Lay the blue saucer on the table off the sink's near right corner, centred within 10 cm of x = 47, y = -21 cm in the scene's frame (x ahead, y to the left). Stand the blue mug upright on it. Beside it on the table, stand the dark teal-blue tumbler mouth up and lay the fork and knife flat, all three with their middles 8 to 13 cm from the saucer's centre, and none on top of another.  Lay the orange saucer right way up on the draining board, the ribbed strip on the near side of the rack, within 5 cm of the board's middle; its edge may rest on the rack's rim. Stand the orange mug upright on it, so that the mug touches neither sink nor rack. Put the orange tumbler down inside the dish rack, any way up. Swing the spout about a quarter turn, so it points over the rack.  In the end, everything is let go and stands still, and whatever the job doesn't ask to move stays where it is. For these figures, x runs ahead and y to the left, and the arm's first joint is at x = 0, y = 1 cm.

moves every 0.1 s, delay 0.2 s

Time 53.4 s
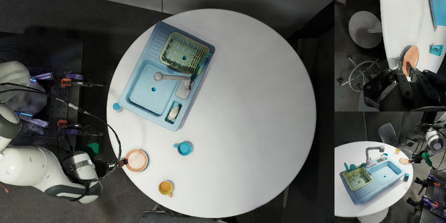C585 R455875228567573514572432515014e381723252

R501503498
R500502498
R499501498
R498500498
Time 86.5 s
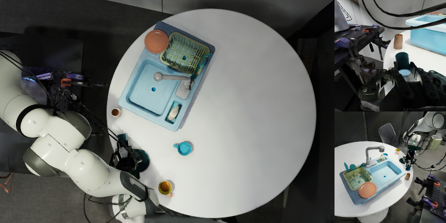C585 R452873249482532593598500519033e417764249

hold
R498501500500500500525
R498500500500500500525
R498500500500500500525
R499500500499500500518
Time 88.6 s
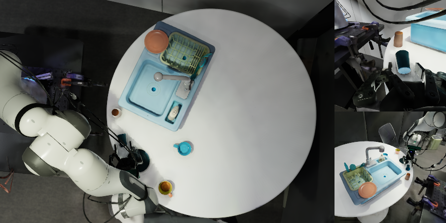C585 R452875248483540590598500519058e417759252

R495493505475499494500
R493493506474499494500
R491493506474499494500
R491494505474499494500
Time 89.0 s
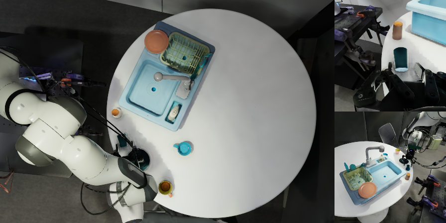C585 R453876248484562577598501519058e416746262

R491495504474499494500
R491495504474500494500
R492495503474500495500
R493494502474501495500
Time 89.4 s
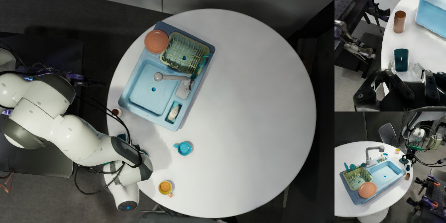C585 R453876249488582557598500520058e411733274

R494494502474501495500
R495494501474501495500
R495495500474501495500
R495496500475501495500
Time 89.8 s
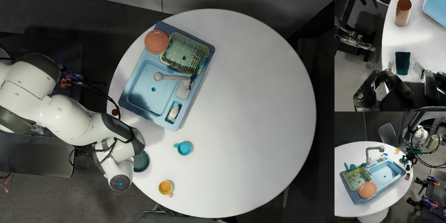C585 R452877249493595532598500520058e406724285

R496496499475501495500
R497497498475501495500
R498497497474501495500
R498498497476501495500
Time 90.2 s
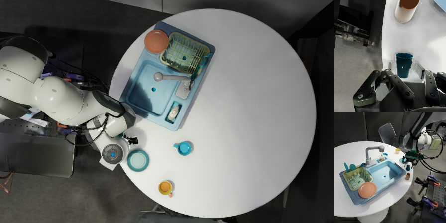C585 R452877250499600505598500520058e402720294

R499498496478500495500
R500500493481500497500
R501501490484501498500
R502502487488501499500
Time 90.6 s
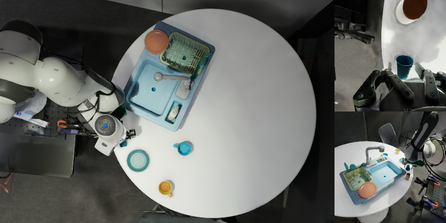C585 R451876252505598483598499521058e402720303

R503502486492501500500
R504501485495501500500
R505500486497501501500
R505500487
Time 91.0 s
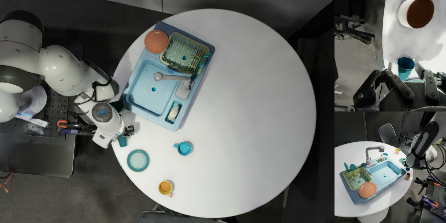C585 R450876252506597475598499521058e403721309

R505500489
R506501492
R506502495
R505503498
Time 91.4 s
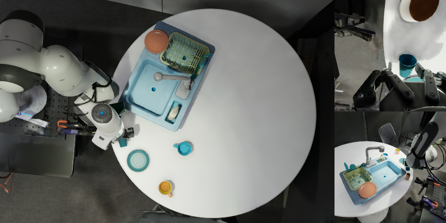C585 R450876250506596473598499520058e403722309

R503503499
R501502500
hold
hold
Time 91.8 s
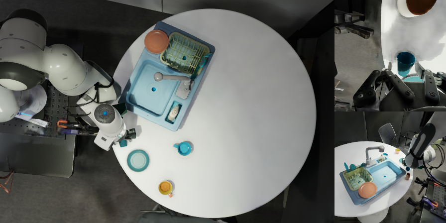C585 R452876249505596473598501520058e405723310

R499499501
R499499501
R499499501
R499499501
R499499501
R499499501
R499499501
R499499501
R499499501
R499499501
R499499501
R499499501
R499499501500500499460
R499499502500500499460
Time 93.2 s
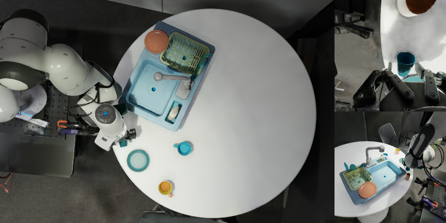C585 R452877249505596473598501520058e405724310

R499499502500500500460
R500500501500499500460
R500500501500499500463
R500500501500499500464
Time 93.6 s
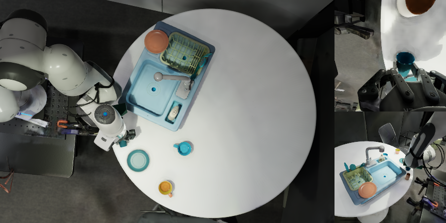C585 R451876249505596473598500519036e404723310

R500500501500499500464
R500500500500499500464
hold
hold
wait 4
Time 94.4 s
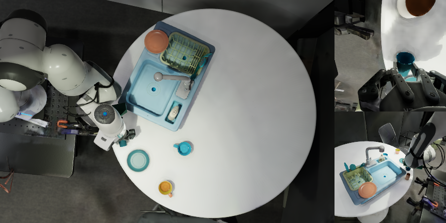C585 R451876249505596473598500520036e404723310

hold
hold
R500497500502500500490
R500494500505500501490
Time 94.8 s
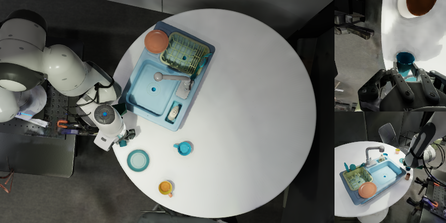C585 R451876249505596474598500520036e404722309

R500491501511500502490
R500489502516500503490
R502489502521501504490
R505489502524500504490
R507491503526500504490
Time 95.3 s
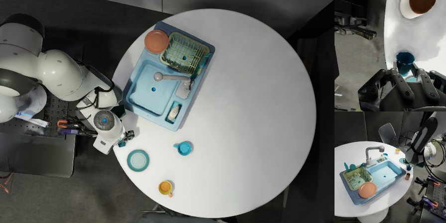C585 R449875249502599484598501520036e401720303

R507493503527500505490
R506496504527500505490
R506498504527500506490
R506500503526500506490
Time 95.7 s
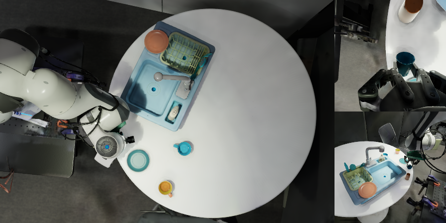C585 R450872249498599511598499520036e398717293

R505503502526500507490
R504506500526500508490
R503510499525500509490
R503512498525500510490
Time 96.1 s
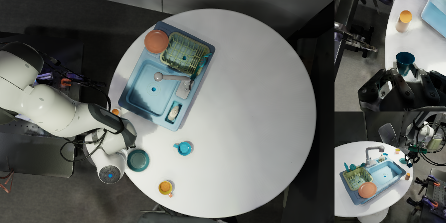C585 R450868251496592538598496520036e400719286

R503514499525499510490
R503515499526499510490
R503515498526499510490
R502515498527499511490
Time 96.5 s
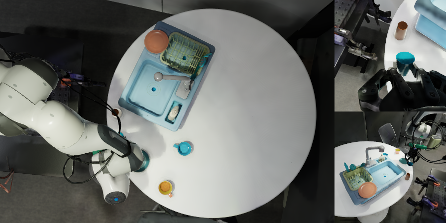C585 R450867252492580560598495519036e406727277

R502515498527499511490
R501515498526498511490
R501516498524498511490
R500516498521498510490
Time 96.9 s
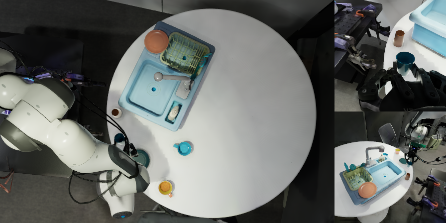C585 R451867252489561579598495518036e413738267

R500516499518498510490
R499517499514498509490
R499518500510498509490
R498517501507498508490
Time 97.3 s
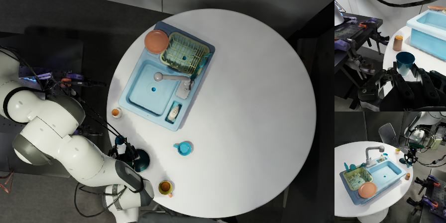C585 R451868252487545588598494518036e416749258

R498515501504498508490
R497512502503498507490
R497509502502498507490
R496508502502498507490
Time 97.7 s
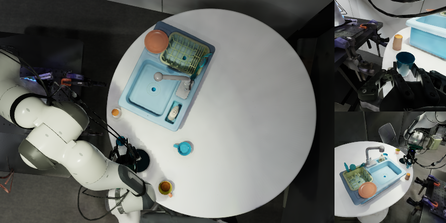C585 R452871251486541590598494518036e417755255

R495508502502499507490
R494508502502499508490
R494509502501499507490
R496507500500499506490
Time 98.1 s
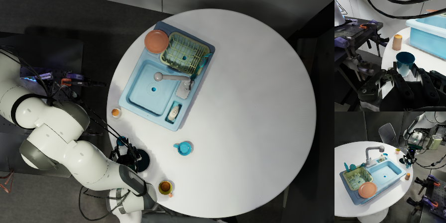C585 R452871252485540591598495519036e418756255

R497504499500499505490
R499500498499499503490
R499499498
R498499498
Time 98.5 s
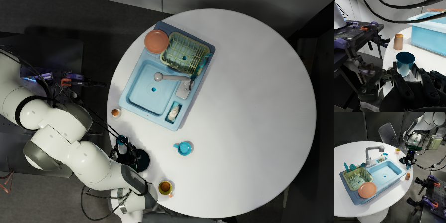C585 R451873252483537591598499519036e419759254

R497499499
R498499501
R499499502
R499499502
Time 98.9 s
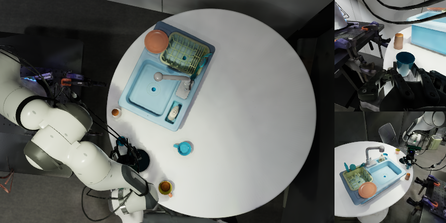C585 R451873251482538591598500519036e419759255

R499499502
hold
hold
hold
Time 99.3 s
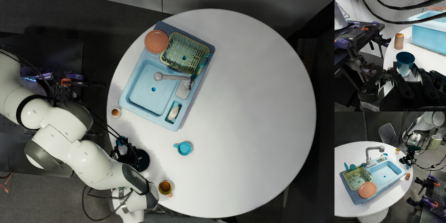C585 R451873252481538590598501520036e419759255

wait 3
R499499501500501499540
R500499501500500499540
R501500500500500499540
R501500500500500499540
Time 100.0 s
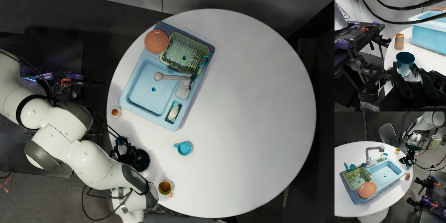C585 R450873252481538591598501520043e419759255

R501501500500500499532
R500501500500500499523
R500501500500500500515
R501501500500500500507
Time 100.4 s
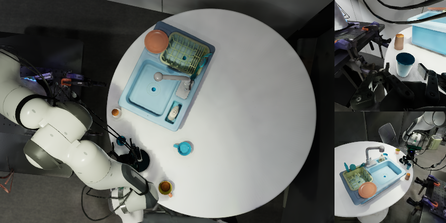C585 R451873252482539590598500520077e419758255

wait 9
R501493497
R502486493
R503475487
R503465482
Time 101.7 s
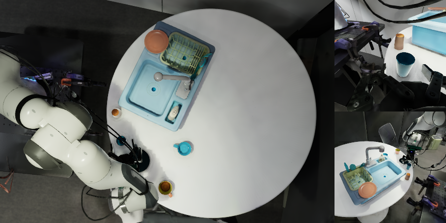C585 R451872252482539590598500520084e419758255

R502463480500500500500
R501465481499499501500
R502470484496498500500
R503474487494497499500
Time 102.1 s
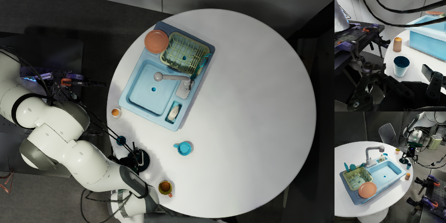C585 R453864247482541590598497520084e417754255

R510474489490494497500
R516475489486493496500
R527476491482491494500
R534476493480490492500
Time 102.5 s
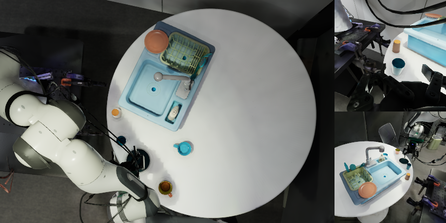C585 R456858243481548586597494525084e415748258

R527482495485492494500
R528485496485492495500
R530489495484493494500
R526493494486494496500
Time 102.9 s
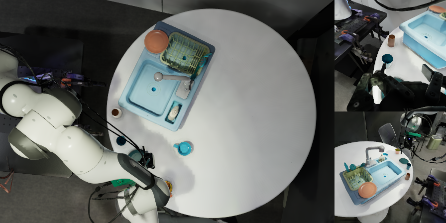C585 R467851243479564574593490535084e415742265

R531492495485494495500
R536492495484493495500
R533494494485494495500
R536494495484493495500
